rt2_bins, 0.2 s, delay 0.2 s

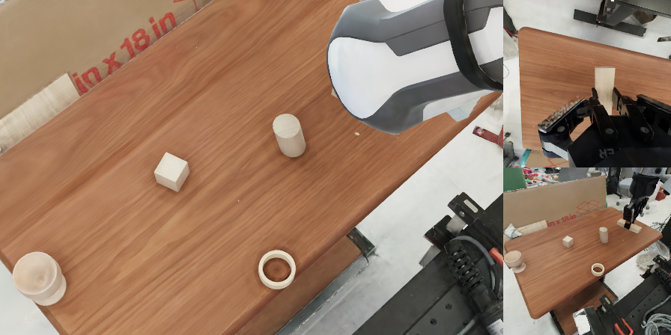R 503 -95 77, 2 1 -100, -26 96 1, 29. Camera 267 278 826, 31 -26 -91, -64 -77 0

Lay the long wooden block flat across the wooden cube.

0 134 142 129 128 128 129 255
